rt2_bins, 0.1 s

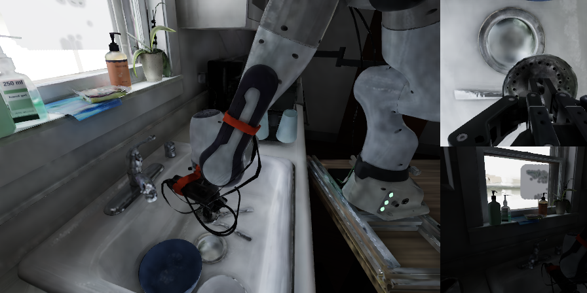R 502 14 -77, 1 -2 -100, 85 -52 2, 12. Camera 457 510 433, 1 -88 -47, -100 -1 0

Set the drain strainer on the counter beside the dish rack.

0 127 116 145 128 128 131 255
